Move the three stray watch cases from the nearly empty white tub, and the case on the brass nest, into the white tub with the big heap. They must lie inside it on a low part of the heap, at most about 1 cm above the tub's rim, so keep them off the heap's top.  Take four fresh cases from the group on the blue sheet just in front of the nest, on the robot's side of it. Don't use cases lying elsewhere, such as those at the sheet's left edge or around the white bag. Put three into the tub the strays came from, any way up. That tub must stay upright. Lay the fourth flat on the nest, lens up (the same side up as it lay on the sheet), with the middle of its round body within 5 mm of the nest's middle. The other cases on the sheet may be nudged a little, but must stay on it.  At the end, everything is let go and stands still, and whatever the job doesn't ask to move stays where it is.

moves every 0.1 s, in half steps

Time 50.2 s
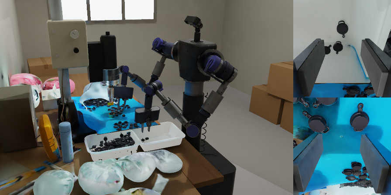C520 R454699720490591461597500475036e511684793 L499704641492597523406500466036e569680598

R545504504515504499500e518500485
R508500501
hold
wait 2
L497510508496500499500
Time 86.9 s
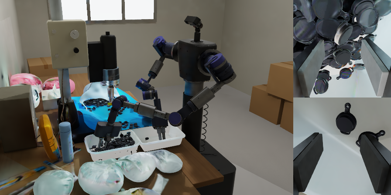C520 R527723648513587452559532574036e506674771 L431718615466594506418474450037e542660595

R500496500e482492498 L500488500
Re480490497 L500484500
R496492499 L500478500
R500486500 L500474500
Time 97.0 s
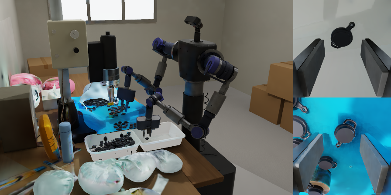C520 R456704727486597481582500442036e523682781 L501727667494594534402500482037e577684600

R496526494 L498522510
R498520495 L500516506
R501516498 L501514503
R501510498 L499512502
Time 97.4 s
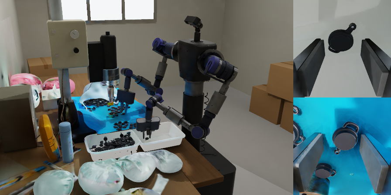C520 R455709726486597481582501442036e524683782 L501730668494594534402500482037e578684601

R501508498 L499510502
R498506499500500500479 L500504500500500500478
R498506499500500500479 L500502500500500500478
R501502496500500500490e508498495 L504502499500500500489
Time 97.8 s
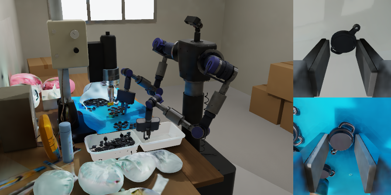C520 R455709726486597481582501443025e524683782 L500731668493594534402499482026e578684601

R503498499500500500490e508498495 L504498499500500500489
R502496501500500500490 L502500501498500499489
R502488501 L501488498
R503476503 L501476496
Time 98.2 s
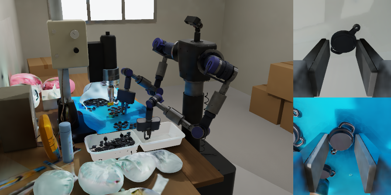C520 R456708727486597481582501442025e525682781 L501730668494594533402500483026e578684601

R501480503 L501474492
R500488500 L502474490
R502490501 L502474490
R501490503 L502474490
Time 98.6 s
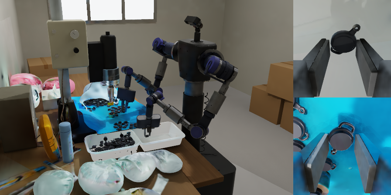C520 R456705727486597481582501442025e523682780 L502724666494594533401500483026e576684600

R501492503 L501480492
R502492501 L501480492
R501492503 L502476490
R501490503 L502474490
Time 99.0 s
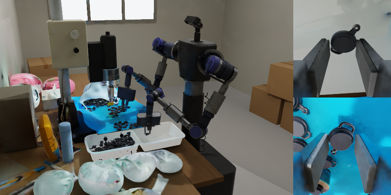C520 R456703728486597481582501442025e523681780 L502720665494594534401500483026e575683599

R501490503 L502476490
R502492501 L501482492
R502490501 L501480492
R501486503 L501476492
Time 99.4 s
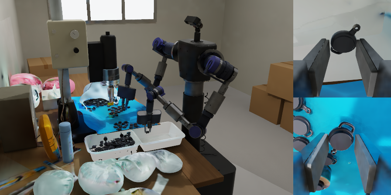C520 R457701728486597481582501442025e522681779 L502714663494594533401500483026e573682599

R501484503 L502474490
R503484503 L502472490e497500509
R503484503 L502474490e496502511
R502484505 L501474492
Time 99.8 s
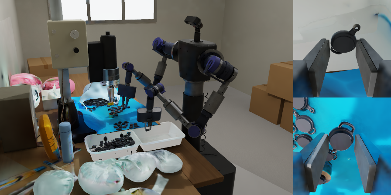C520 R457697729486597481582501442025e521680778 L503709660494594533402500482026e572682599

R501484504 L502474490
R501484503 L502472490
R502490501 L500484494
L500496500e503504510
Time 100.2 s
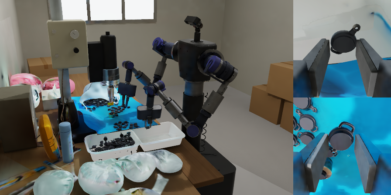C520 R458695729486597481582501442025e520680777 L503705659494594533402500483026e570681599

Le505504510
hold
hold
hold
L489502496502496501490e499500497
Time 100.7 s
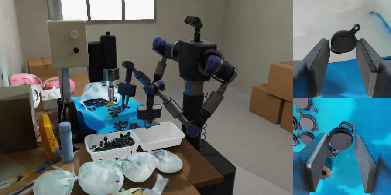C520 R458695729486597481582501442025e520680777 L503704659493594533402499482026e570681600

L455506488504488501490e487494495
L413508475504478501490e470486493
L379508458505468504490e459478489
L353508442507460505490e454472485
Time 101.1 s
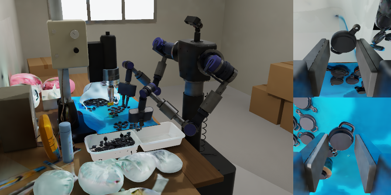C520 R458695729486597481582501442025e520680777 L482707652486592535407499464026e564678598

L341508427509456505490e448466485
L339504416510454508490e448464485
L348500408510454508490e450462486
L367498411509460505490e454464487
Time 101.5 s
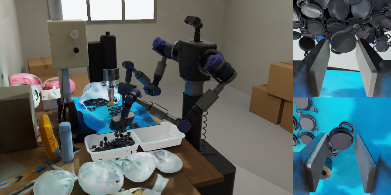C520 R458695729486597481582501442025e520680777 L453708637471589535422499438026e555672596

L393498420509468505490e459466489
L421496437506474507490e473476492
L454496462503484503490e482484496
L484498486e492492499
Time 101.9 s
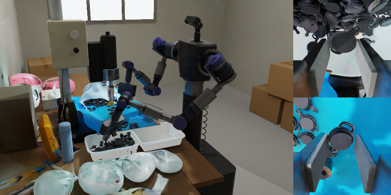C520 R458695729486597481582501442025e520680777 L435707623461587532435499424026e549666594

hold
hold
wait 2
R504502476497492501490e501498496
R519506413495472509490e509496488
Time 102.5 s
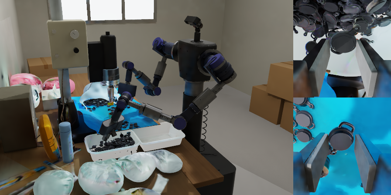C520 R458695725485597479585501447025e520679776 L435707623461587532436500423026e548666594

R548512334490448516490e515490476
R590518277487430519490e519486466
R636524251484422520490e523484461
R676530258482420519490e525482462
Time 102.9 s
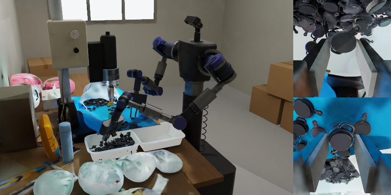C520 R481700677488592462599512496025e524677770 L435707623461587532436500423026e548666594

R697542289484426515490e521482465
R687548338487438512490e519484471
R649540390490454509490e515488478
R592526440494474504490e509492486
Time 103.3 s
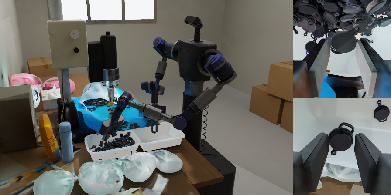C520 R515709646499587451591521535025e528674765 L435707623461587532436500423026e548666594

R535510479497492501490e504498495
R507502498
hold
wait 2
R500508500 L500508500
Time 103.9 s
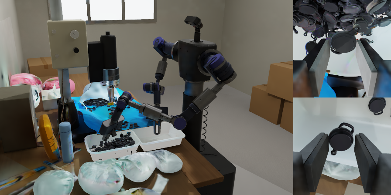C520 R518709645500587451591521536025e529674764 L435707623461587532436500423026e548666594

R500516500 L500516500
R500522500e464504510 L499518502
R500528500e453504513 L499518502e503510522
R497530501 L502518501e504512525
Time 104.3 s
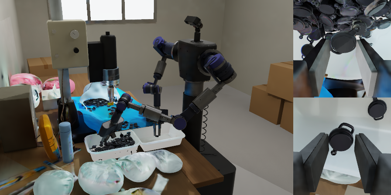C520 R518714644499587450591521536025e523675766 L434710622461586532436499423026e549667596

R497530501 L501520503
R500520500 L500514500
R500520500e472500507 L500514500
R500526500e467502509 L500518500
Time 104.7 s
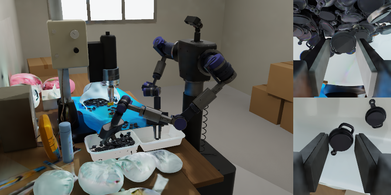C520 R518719644500587450591521536025e521675768 L434714622461586532436500423026e549668597

R497528501 L502518501e504508518
R500520500 L502514501e501508522
R500520500 L501514503
R500526500 L500516500
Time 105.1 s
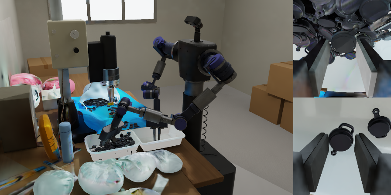C520 R518724644499587450591521536025e519676769 L434717622461586532436500423026e550669600

R502516501500500500514e486500503 L500510500500500500514
R502502501500500500511e485498501 L500504500500500500510
hold
hold
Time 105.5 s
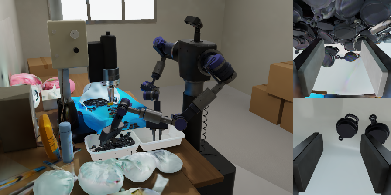C520 R518726645500587451591521536036e518676769 L434718622461586532436500423036e550670600

hold
hold
R500488500 L500488500
R500476500 L500476500
R500484500 L500484500
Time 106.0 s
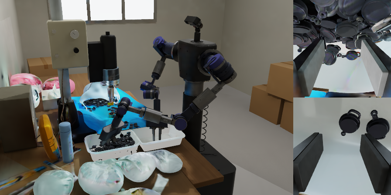C520 R518723645499587450591521536036e517675769 L435716623461586532436500423036e550670600

R498484499 L500486500
R500476500 L500482500e495500515
R500472500 L500480500e491498518
R500472500e483492494 L499480504
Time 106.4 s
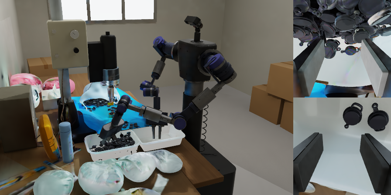C520 R518718645500587450591521536036e516675768 L435713622461586532436500423036e549669602

R500472500e481490493 L499480502
R498472499 L500480500
R499480497 L500488500
R501480498 L500488500
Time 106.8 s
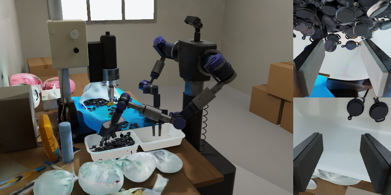C520 R518714645499587450591521536036e514673766 L435709623461586532436500423036e548669602

R500474500 L501482498
R500470500 L498478499e490496516
R500472500 L497480501e491498520
R500472500 L499480502
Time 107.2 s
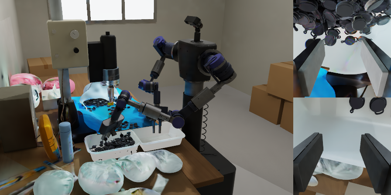C520 R517708645499587450591521536036e513672765 L435705622461586532436500423036e547668604

R500470500 L500480500
R501482498 L500486500
R501492498 L500496500
hold
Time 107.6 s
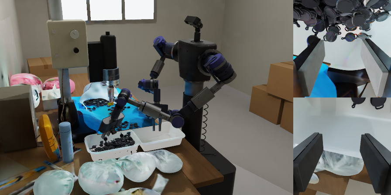C520 R518705644499587450591521536036e513671764 L435703622461586532436500423036e546667604

hold
hold
hold
hold
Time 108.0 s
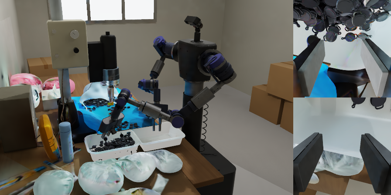C520 R518705644499587450591521536036e513671764 L435703622461586532436500423036e546667604

hold
hold
hold
hold
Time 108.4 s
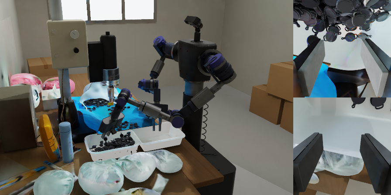C520 R518705644499587450591521536036e513671764 L435703622461586532436500423036e546667604

hold
hold
hold
hold
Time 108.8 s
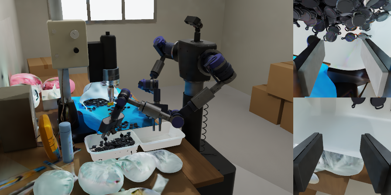C520 R518705644499587450591521536036e513671764 L435703622461586532436500423036e546667604

done
